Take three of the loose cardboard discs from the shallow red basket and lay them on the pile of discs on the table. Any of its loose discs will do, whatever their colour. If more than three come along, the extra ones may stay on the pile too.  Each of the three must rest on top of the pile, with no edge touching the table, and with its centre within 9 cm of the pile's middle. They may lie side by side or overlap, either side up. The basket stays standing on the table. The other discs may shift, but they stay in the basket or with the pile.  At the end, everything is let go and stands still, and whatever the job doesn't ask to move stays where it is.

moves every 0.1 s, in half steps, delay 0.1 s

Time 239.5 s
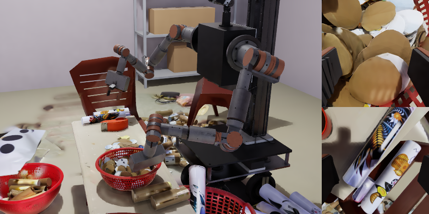C521 R427694803472596491415480549072e482669862 L483713611484581557589487543060e571660576

L499504502500500500495
L499500502500500500495
L500500500500500500495
L500500500500500500495
L500500500500500500495
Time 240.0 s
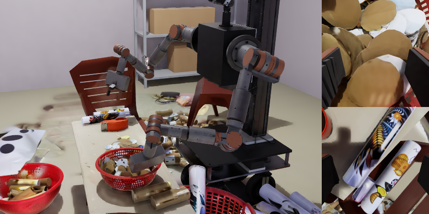C521 R427694803472596491415480549072e482669862 L483714611484581557589487543054e571661577

L500500500500500500495
L500500500500500500495
L500500500500500500495
L500500500500500500495
L500500500500500500508
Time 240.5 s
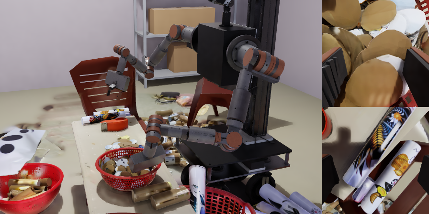C521 R427694803472596491415480549072e482669862 L483714611484581557589487543051e571661577

L500488500
L499476497
L497472497
L499484497
L498496499
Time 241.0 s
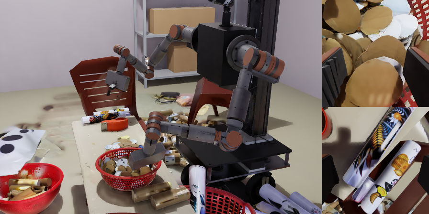C521 R427694803472596491415480549072e482669862 L483710611485581557590487542051e570660576

hold
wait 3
L501498504e499500502
L496494516497498497500e494500504
L492490533496496494500e485498507
L489482549494496494500e479498511
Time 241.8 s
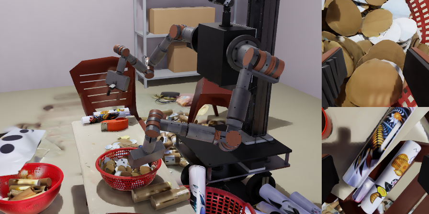C521 R427694803472596491415480549072e482669862 L482709613485582556589486544051e569659576

L487476559492494493500e473498516
L486472569492494493500e468496518
L487468576491492495500e465494519
L488462579491490495500e465494521
L490460579491490497500e462492522
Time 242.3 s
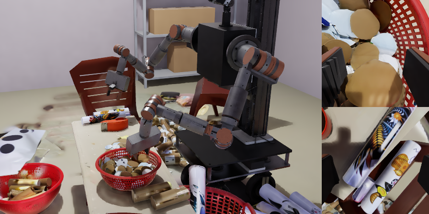C521 R427694803472596491415480549072e482669862 L479702630487587548583484553051e561658581

L491458578492490499500e464492523
L494458570494490500500e468492523
L496462563495490502500e472492519
L498468552497492503500e477494515
L500476540499494502500e483494513
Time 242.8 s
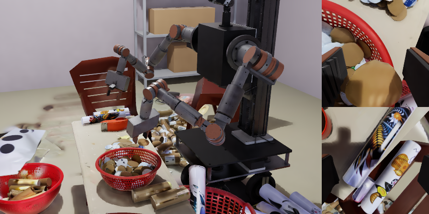C521 R427694803472596491415480549072e482669862 L477692648483590541577486562050e553656586

L500486523e489496507
L501494509e495498502
hold
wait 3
L495502502e496500505
L484510514501496498500e488500515
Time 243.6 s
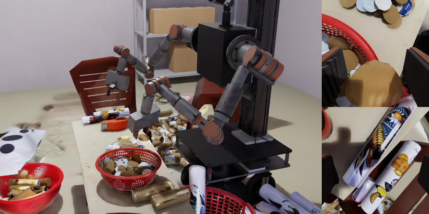C521 R427694803472596491415480549072e482669862 L477689653481590540576487564050e551656588

L471522528502492494500e478502530
L459532543503490492500e469500544
L450538554502488490500e461498556
L446544566502486490500e454496568
L445548576500486489500e452492578
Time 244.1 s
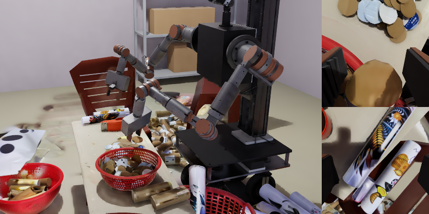C521 R427694803472596491415480549072e482669862 L467697662484590540569481570050e543655599

L447552583497488490500e451486589
L449550588495488492500e451480593
L458550587493488491500e454472598
L465544585490490492500e457466599
L471540581487492495500e464462600
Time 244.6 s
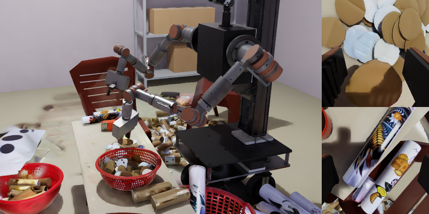C521 R427694803472596491415480549072e482669862 L454711684487593534557479579050e532651622

L475532574486492497500e470460595
L481526563485494499500e476460589
L485518552487496502500e484460579
L489512541489496502500e488464568
L491508531489498502500e491468559
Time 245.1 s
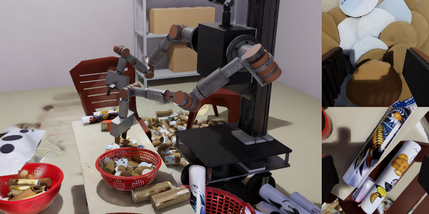C521 R427694803472596491415480549072e482669862 L448719700486597521552489585050e525641644

L494504521491498501500e496474545
L497500514e497484526
L498500506e499494508
hold
hold
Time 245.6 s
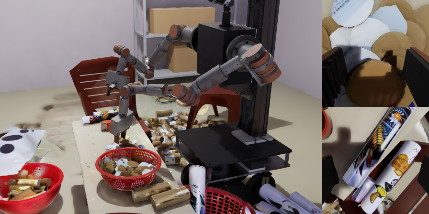C521 R427694803472596491415480549072e482669862 L447720703485598516550494586050e524636653

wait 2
L502504501
L502508501
L502508501
L502508501
L502508501
L502506501
